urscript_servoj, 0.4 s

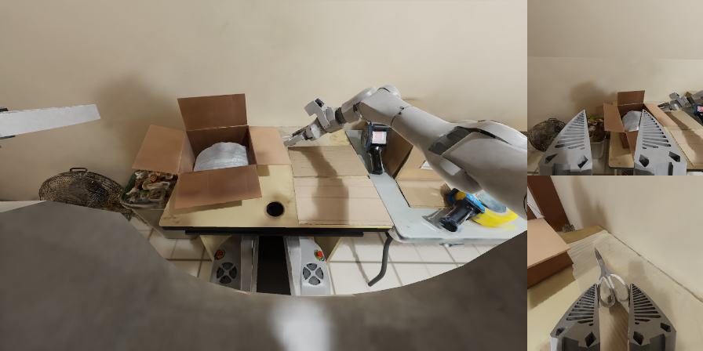R joints -31 -31 -48 -58 22 -31 48, 479 -90 54, 42 60 -68, 83 -56 1, 71. L joints 139 8 -139 -167 -141 65 3, 15 338 416, 94 1 -35, 2 -100 2, 119. Base. Head 0 45. Camera -240 24 550, 70 1 -71, 1 -100 0
servoj([-0.5481, -0.5333, -0.8331, -1.0125, 0.3767, -0.5350, 0.8447]) # right
rq_move(105) # right
servoj([2.4226, 0.1434, -2.4265, -2.9197, -2.4589, 1.1402, 0.0527]) # left
rq_move(2) # left
set_base([0.000, 0.000, 0.0000])
set_head([0.0000, 0.7885])

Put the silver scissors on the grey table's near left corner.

servoj([-0.5482, -0.5813, -0.8165, -1.0944, 0.3911, -0.5899, 0.8586]) # right
rq_move(192) # right
set_base([0.000, 0.000, 0.0005])
set_head([0.0000, 0.7866])
